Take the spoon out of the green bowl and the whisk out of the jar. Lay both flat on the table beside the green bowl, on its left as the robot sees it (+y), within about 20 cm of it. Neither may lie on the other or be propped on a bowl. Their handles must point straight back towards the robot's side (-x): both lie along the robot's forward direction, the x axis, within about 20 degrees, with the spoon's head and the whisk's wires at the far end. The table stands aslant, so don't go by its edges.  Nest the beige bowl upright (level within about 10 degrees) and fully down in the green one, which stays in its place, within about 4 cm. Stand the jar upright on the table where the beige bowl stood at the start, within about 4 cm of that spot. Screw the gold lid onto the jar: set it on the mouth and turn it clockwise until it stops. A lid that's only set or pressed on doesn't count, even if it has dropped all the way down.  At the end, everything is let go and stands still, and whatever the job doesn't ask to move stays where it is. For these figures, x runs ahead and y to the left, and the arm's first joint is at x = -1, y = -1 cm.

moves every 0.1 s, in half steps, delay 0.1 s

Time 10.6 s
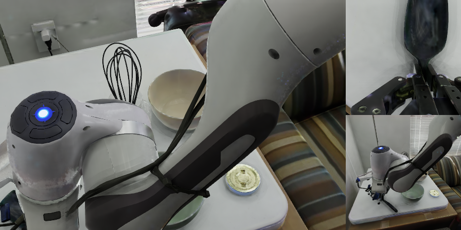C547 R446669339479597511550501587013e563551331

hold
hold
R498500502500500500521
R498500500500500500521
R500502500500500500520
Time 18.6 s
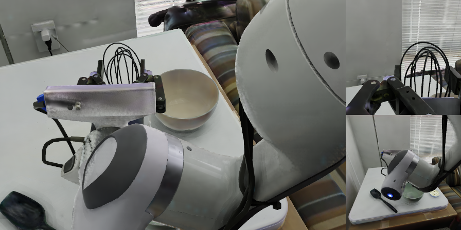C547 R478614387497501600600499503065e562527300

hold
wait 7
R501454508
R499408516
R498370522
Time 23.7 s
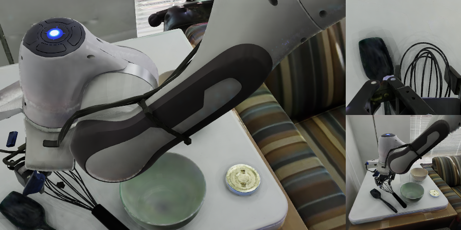C547 R446660360478597509564508576065e565548335

R498518502
R498522502
R496516501
R498508502
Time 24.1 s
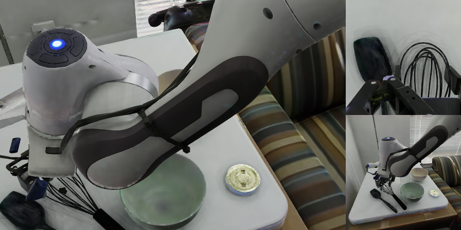C547 R446664360478597509564508576065e565551335

R498510502
R498512502
R496514501
R498506502
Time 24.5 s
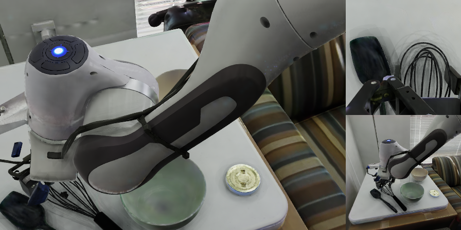C547 R446667360478597509564508576065e565553334

hold
hold
hold
R498502502502498500514
R500502502502500500511
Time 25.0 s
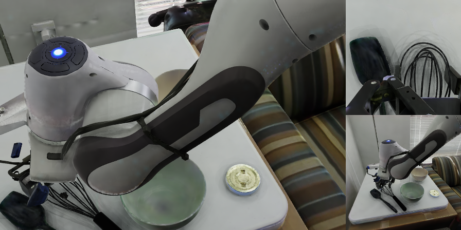C547 R445667360478597509564507577065e564553334

R500502502502500500511
R498500500500498500505
R498496500
hold
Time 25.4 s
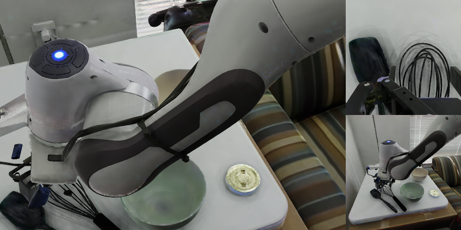C547 R445667360478597510563507577076e564554334

hold
hold
hold
hold
hold
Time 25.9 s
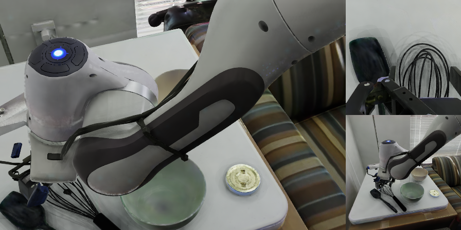C547 R445667360478597509563507577076e565552334

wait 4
R513456494
R524412488500502500500
R556398471498510498464
R578424459496516497464
R577462457494516499468
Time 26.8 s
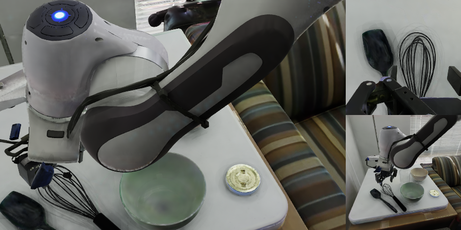C547 R452651356479597509567507574068e569535335

R563470466496514501478
R558470472496514499486
R536480478498508500500
R540480491496510499500
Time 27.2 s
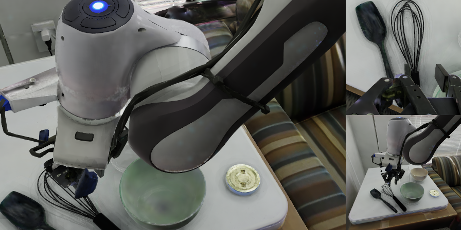C547 R465644349481598508574509567040e576519334

R553480499494516499500
R572472496494516499500
R543478495498510500500
R539490509498510500500
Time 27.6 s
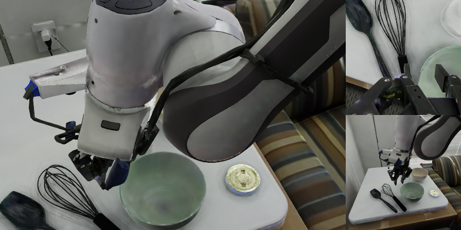C547 R476640348483598507580510559040e582511334

R546496526496514499500
R566488538494516499500
R541486521498510502500
R533494520498508502500
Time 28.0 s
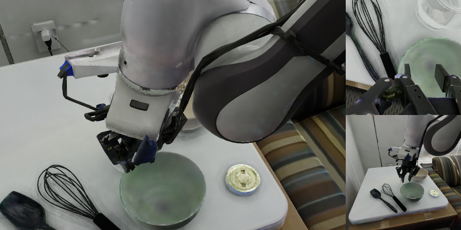C547 R486638353484599505585511551040e588505335

R539500533496512499500
R555498558496514499500
R532494536498506500500
R526498525498506500500
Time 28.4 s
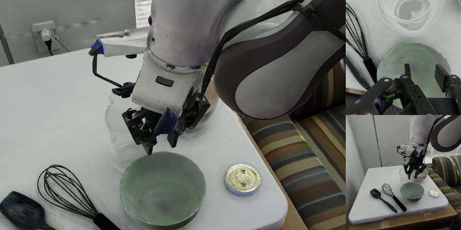C547 R494638361485599504589512544040e593503337

R534498536496512499500
R552498560496514499500
R534498536498506500500
R522500526498506500500
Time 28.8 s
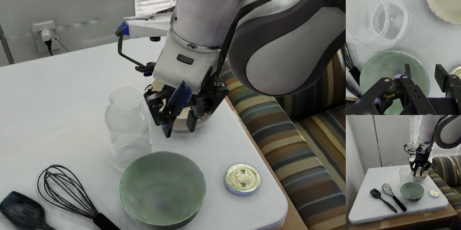C547 R502638370486599503592512537040e598501340

R528500537496510499500
R545500565496512499500
R531500542498506500500
R521502530498506500500
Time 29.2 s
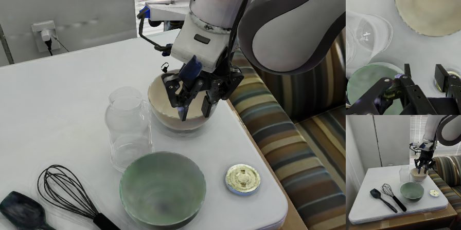C547 R509638379486599502594512531040e601501343

R523504541496510499500
R539504570496512499500
R525506545498506500500
R513506533498504500500
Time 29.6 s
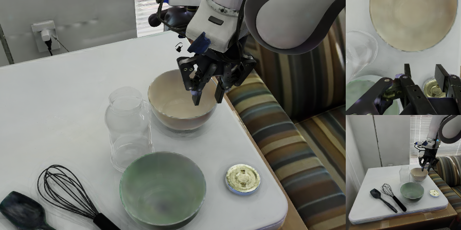C547 R515639389487599500596512524040e604502346

R515504543498508500500
R528506570498510500500
R520508548
R507506528498504500500
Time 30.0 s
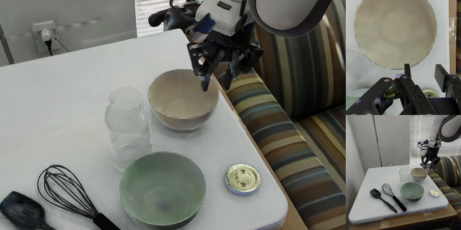C547 R520640399487599500597513520040e607504350

R506502525
R514502535498506498500
R513506529
R505504519
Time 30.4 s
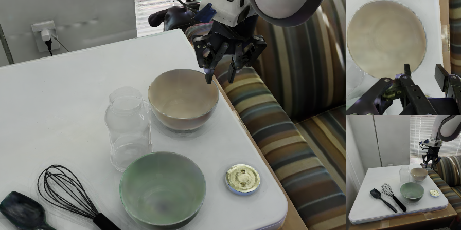C547 R522640405488599499598512517040e607506352

R503502517500502500500
R505502517
R507504517
R505502515498502500500
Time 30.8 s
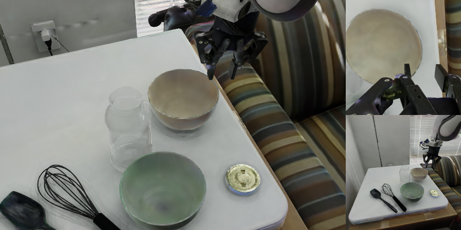C547 R523641408488599499598512516040e608507353

R505502515
R502500511
hold
hold
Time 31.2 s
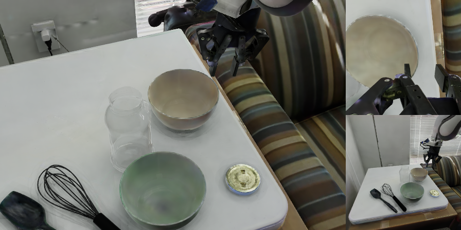C547 R524641410488599498598512515040e608508354

hold
hold
R498524502500502500500
R496544501
R491552503
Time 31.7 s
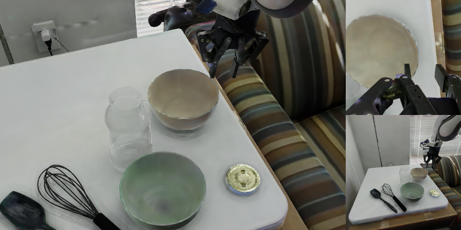C547 R524644410488599498598512514040e608509355

R493526503
R497512504
R498514502
R498524502
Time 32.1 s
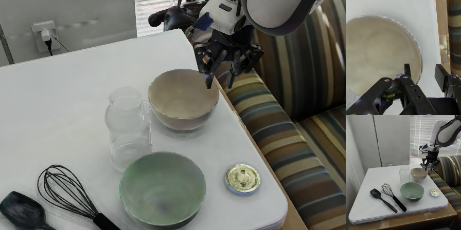C547 R523650410488599498598512514040e606514357

R495520503
R497514504
R500512502
R498514502
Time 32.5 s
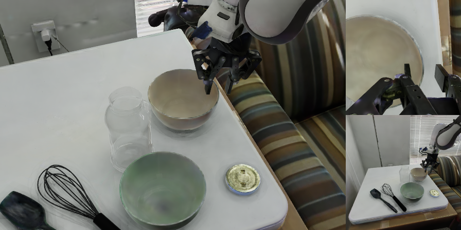C547 R522654410488599498598512514040e604516359

R498516502
R498508502
R498502502502502500460
R500500502502502500460
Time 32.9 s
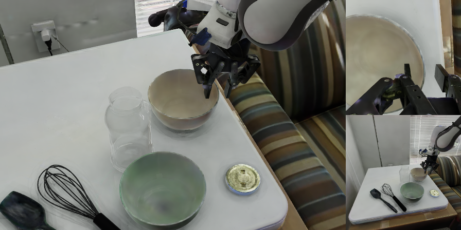C547 R522656410488599498598512514038e604518359

R502500502502500498464
R500500502502500500473
R500498500502500500482
R502498500500500500492
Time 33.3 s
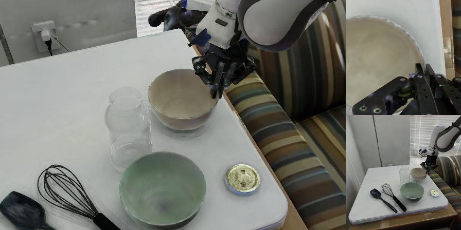C547 R522656410488599498598512513007e603518359

R502500500500500500494
R500500500500500500494
R500500500500500500494
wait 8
R509458508
R517416517
R533398487
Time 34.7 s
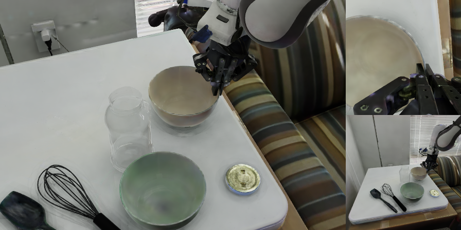C547 R523652411488599499598512513006e605515358

R539418452
R533462427
R529478436
R527486440
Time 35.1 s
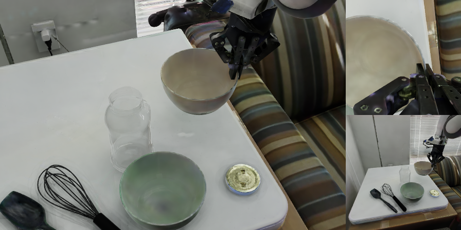C547 R530637402488599499598512514006e612501349

R523484437
R520482434
R518482434
R507486434
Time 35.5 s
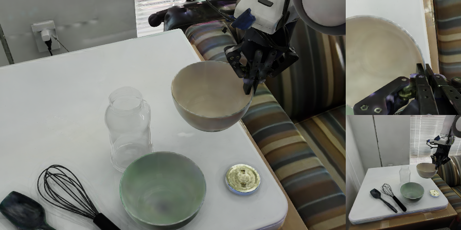C547 R534634389488599499598512514006e615494341

R498488433
R491490434
R480494438
R470496442
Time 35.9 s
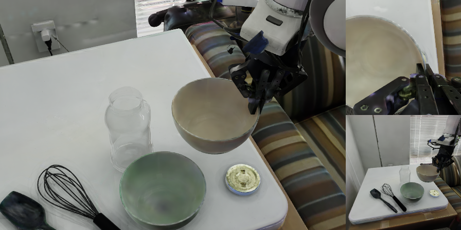C547 R534632375488599499598512514006e615489334

R461500444
R456500450
R453502457
R452504461
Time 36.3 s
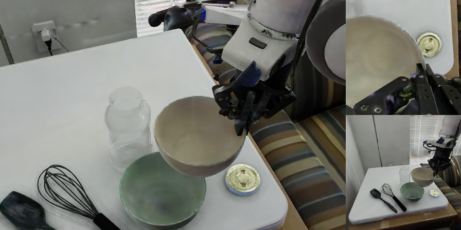C547 R526632363488599499598512514006e612489330

R469506478
R478504484
R478502486
R473504479
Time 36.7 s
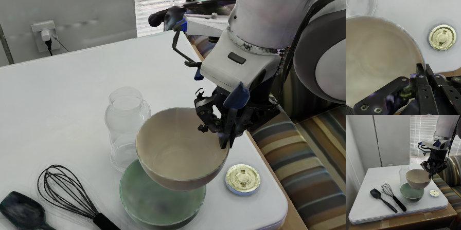C547 R519632357488599499598512513006e608490330

R478502484
R485502491
R487502492
R487502492
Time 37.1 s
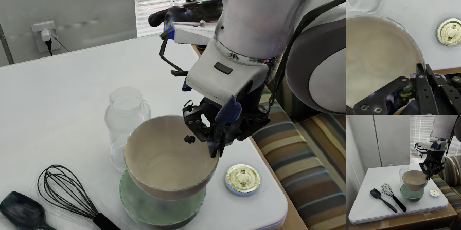C547 R515633353488599499598512513006e606491330

R487502494
R487502494
R489502494
R492502497
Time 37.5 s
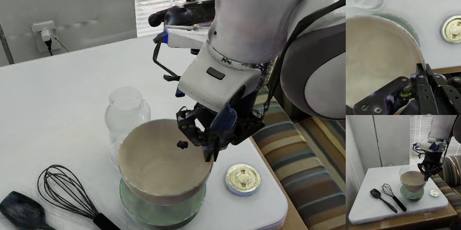C547 R513633352488599499598512513006e605491330

hold
hold
hold
hold
hold
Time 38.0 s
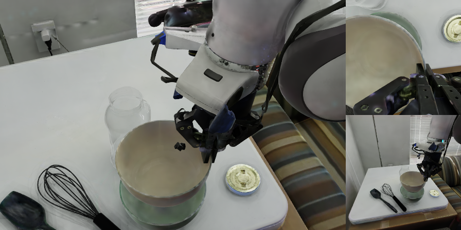C547 R513633351488599499598512513006e604492330

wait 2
R497528504
R497550508
R495546505
R495532505
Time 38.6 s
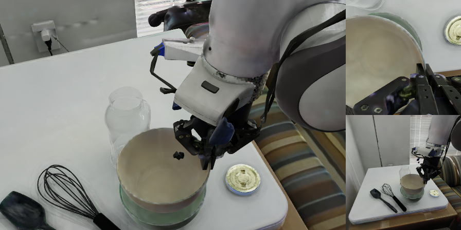C547 R513640352488599498598512513006e601495333

R495522505
R496530501
R497528504
R499518504
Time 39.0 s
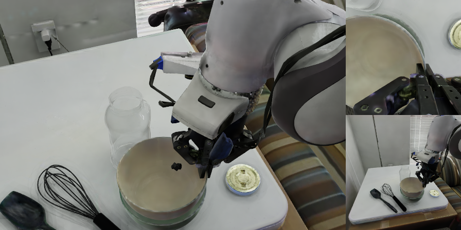C547 R512646353488599498598512514006e597499336

R498512500
R496514497
R498514502
R497514504
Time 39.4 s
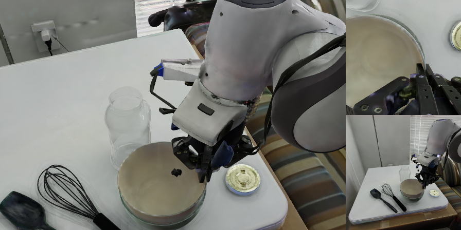C547 R512649353488599499598512514006e596501337

R498512502
R498508498
R500506498
R500506498
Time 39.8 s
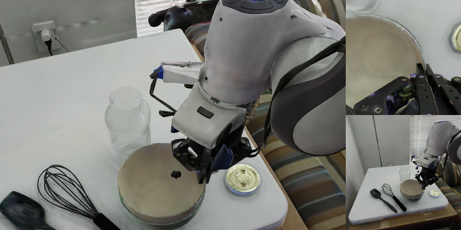C547 R512650353488599499598512514006e595502338

R500506498
R500506498
R500506498
R500504498
R500504498
R500504498
R500504498
R500504498
R500504498
R500504498
R500504498
R500504498500500500527
R500504498500500500527
R500504498500500500524
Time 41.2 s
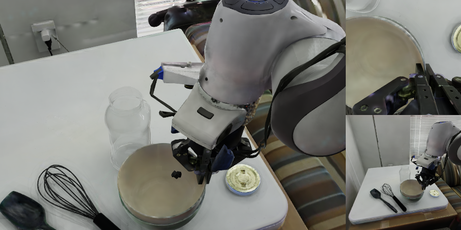C547 R512651353488599499598512514012e595502338

R498498502500500500515
R502496502500500500507
hold
hold
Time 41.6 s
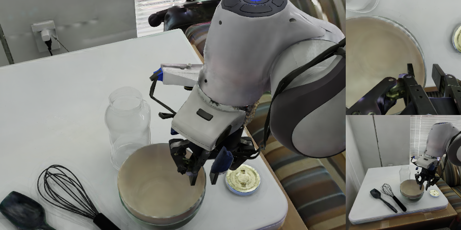C547 R512651353488599499598512513032e594502338

hold
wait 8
R513466506500504498500
R526430513501508496500
R550440527501516492500
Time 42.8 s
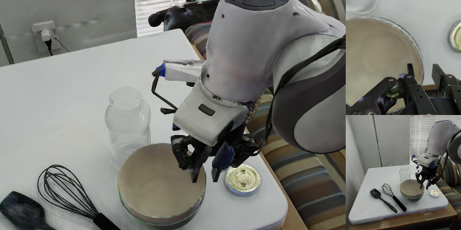C547 R513647354488599499599512511032e596500337

R562482531500522488500
R550516527497518491500
R538528529499516494540
R536536527499516492540
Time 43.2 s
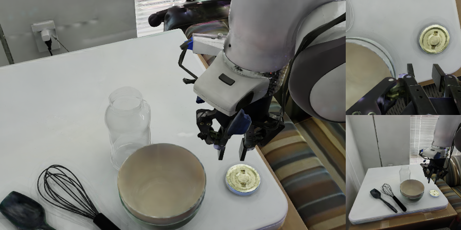C547 R524643360495600500600505498033e603495334

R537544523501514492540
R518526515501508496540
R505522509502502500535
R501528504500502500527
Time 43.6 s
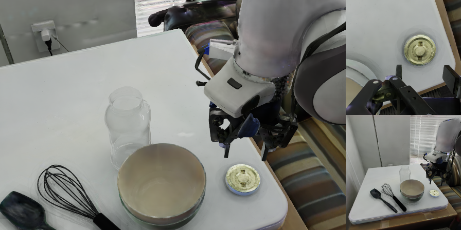C547 R531649364499600500599501490065e601497337

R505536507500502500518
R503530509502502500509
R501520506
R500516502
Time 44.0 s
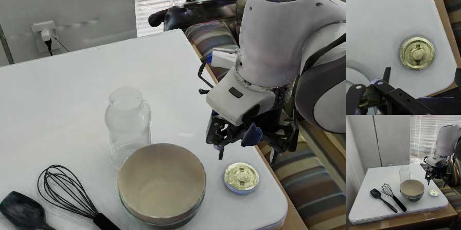C547 R532655365499600500599501488088e599500339

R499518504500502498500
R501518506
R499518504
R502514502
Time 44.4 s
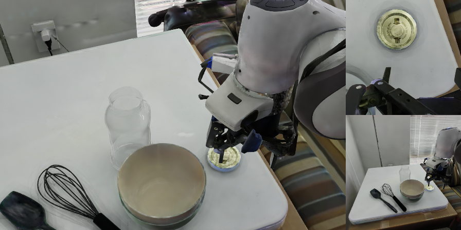C547 R532658365500600500599500488088e597502340

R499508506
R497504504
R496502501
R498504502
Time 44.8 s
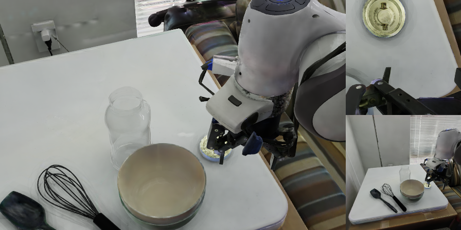C547 R533659365500600500599500488088e597503341

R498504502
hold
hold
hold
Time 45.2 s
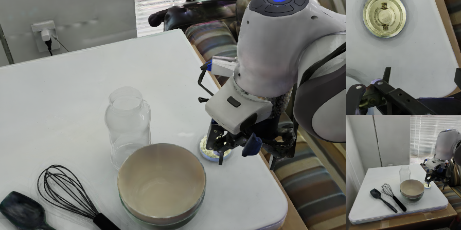C547 R532659365500600500599500488088e596503341

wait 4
R486506524500490500500
R471512550500482500500
R464516567498478500500
R465516561498478500500
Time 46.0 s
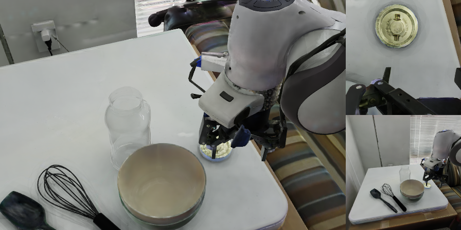C547 R529661372500600501600500497088e596506344

R469512551498480500500
R472512542498482498500
R478510533498486500500
R489516518500494500500
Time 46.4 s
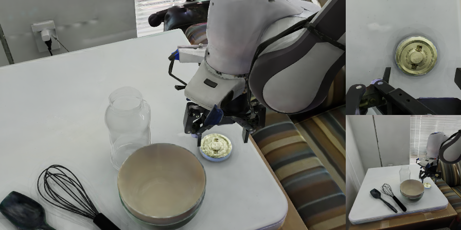C547 R522664383500600500599500511088e595514351

R497522506
R498524500
R495518503
R499514504500498500500
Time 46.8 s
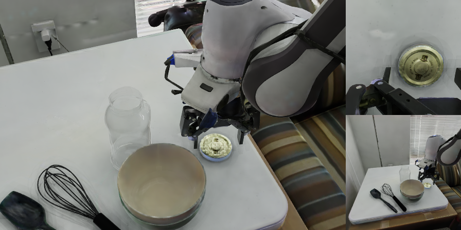C547 R521668384500600500599500512088e593518353

R499512504
R497514504
R497514504
R498510502
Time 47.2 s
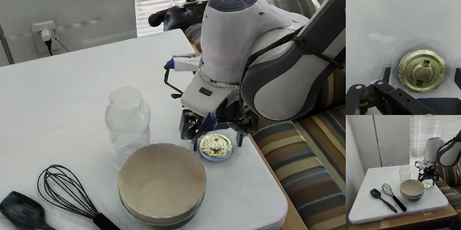C547 R521671385500600500599500513088e592520354

R498504500500498500460
R500498502500498500460
R500498500500500500460
R500498500500500500460
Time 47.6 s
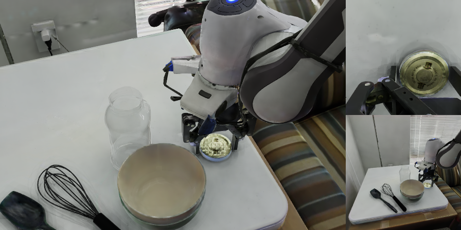C547 R521672385500600501599500514070e592521354

R502502498498500500460
R502502498498500500460
R502502498498500500460
hold
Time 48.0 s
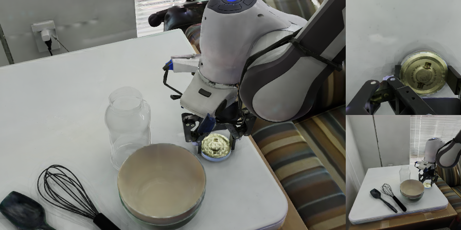C547 R521671385500600500599500514065e592520354

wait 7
R496452497500494500490
R492404497500490500490
R484366497502488500490
R483370493500484498490
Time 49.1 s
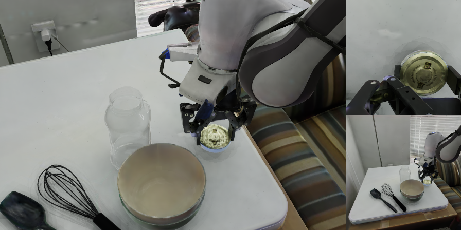C547 R519660385500600500598500519065e596515352

R470390487498482500490
R463392489500482502490
R453388490500480500490
R448392485500480500490
